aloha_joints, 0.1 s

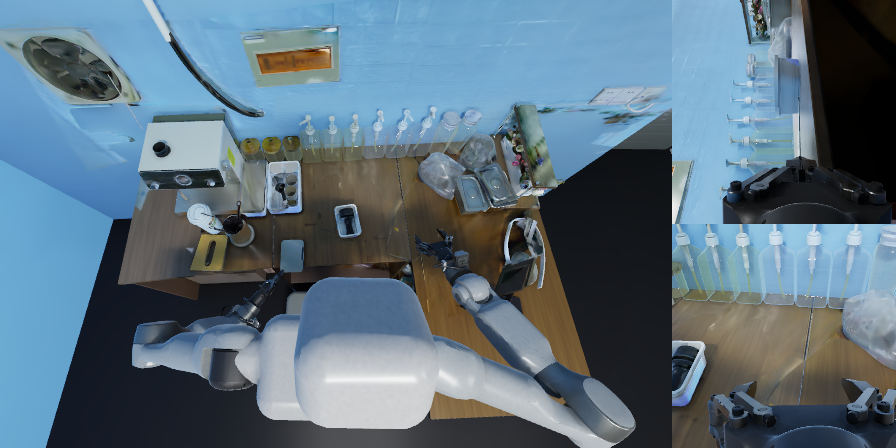R joints 35 -21 -101 128 71 -8 10, 416 -340 213, 79 21 -58, 25 -97 0, 89. L joints 57 -31 54 -77 40 11 -69, 301 227 22, 79 -61 -5, -3 3 -100, 2. Camera 44 -6 1276, 35 1 -94, 1 -100 0
[0.986, -0.542, 0.935, -1.337, 0.704, 0.197, -1.197, 0.03, 0.603, -0.368, -1.769, 2.240, 1.233, -0.147, 0.174, 1.00]

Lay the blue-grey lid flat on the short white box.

[0.968, -0.518, 0.923, -1.502, 0.697, 0.292, -1.099, 0.00, 0.603, -0.368, -1.769, 2.240, 1.233, -0.147, 0.174, 1.00]
